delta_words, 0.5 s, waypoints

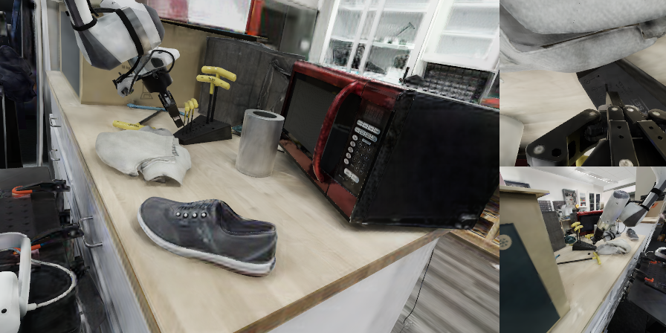R -168 250 861, 48 86 20, -39 0 92, 0. Camera 307, 7 38 92, 98 -18 0

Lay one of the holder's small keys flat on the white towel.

R left 1 near 1 tipaway 0 open 22
